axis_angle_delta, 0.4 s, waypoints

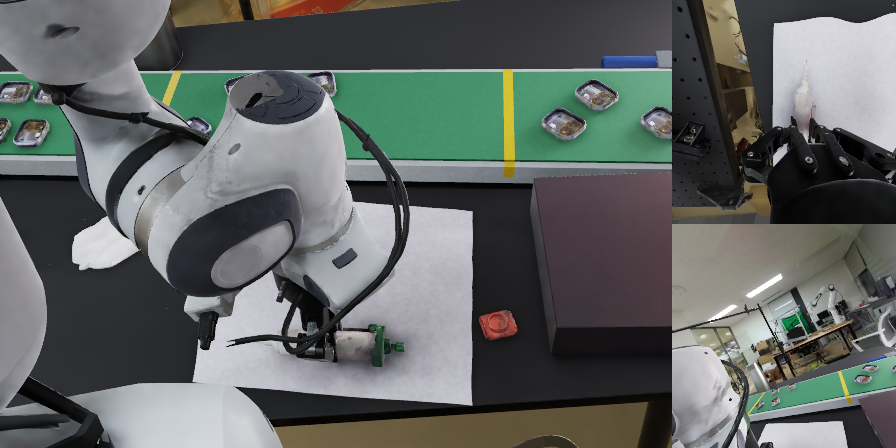R 320 -77 22, 0 0 -100, 100 -3 0, 27. Camera -123 -204 748, 63 14 -76, 9 -99 -11

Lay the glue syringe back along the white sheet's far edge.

position: 0.0 0.0 0.9; rotation: 0.30 0.95 -0.04 0.4; gripper: 0.0
